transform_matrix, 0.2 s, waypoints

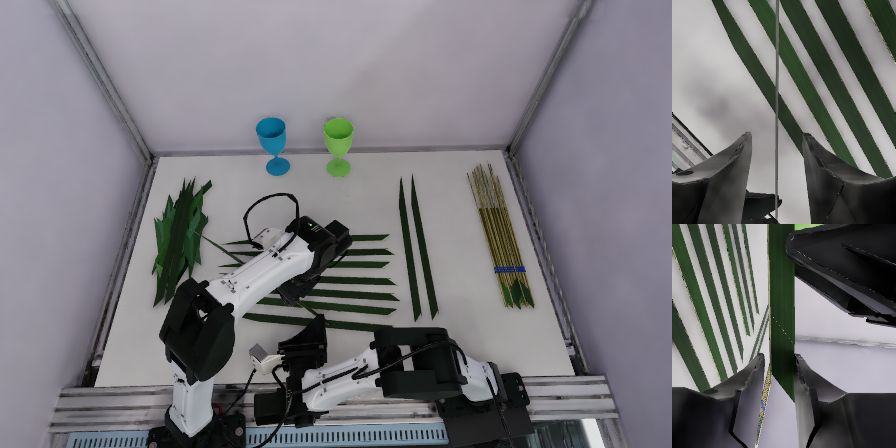R 181 30 111, 99 -4 -13, 13 -4 99, 21. L 255 77 125, 24 42 -88, 70 -70 -14, 37. Camera -132 26 985, 54 -7 -84, -14 -99 -1
right matrix: 0.040 0.131 0.991 0.181 0.999 -0.041 -0.035 0.030 0.036 0.991 -0.132 0.111; gripper: 0.021
left matrix: 0.672 0.699 0.243 0.255 0.579 -0.701 0.416 0.077 0.461 -0.139 -0.876 0.125; gripper: 0.037

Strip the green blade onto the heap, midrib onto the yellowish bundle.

right matrix: 0.042 0.132 0.990 0.180 0.998 -0.052 -0.036 0.031 0.047 0.990 -0.134 0.111; gripper: 0.011
left matrix: 0.670 0.701 0.246 0.255 0.583 -0.701 0.411 0.077 0.460 -0.132 -0.878 0.125; gripper: 0.000
